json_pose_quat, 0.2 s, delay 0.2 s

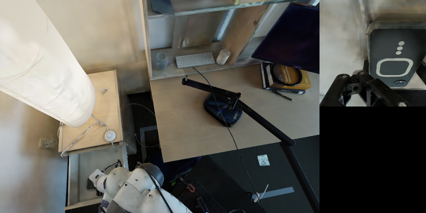R 558 291 -177, 33 37 -87, -76 65 0, 74. Camera 324 -60 981, 26 -27 -93, -71 -70 0
{"arm": {"position": [0.558, 0.291, -0.177], "rotation": [0.234, -0.404, 0.878, 0.105], "gripper": 0.074}}

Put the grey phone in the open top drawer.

{"arm": {"position": [0.557, 0.291, -0.174], "rotation": [0.234, -0.402, 0.879, 0.106], "gripper": 0.039}}
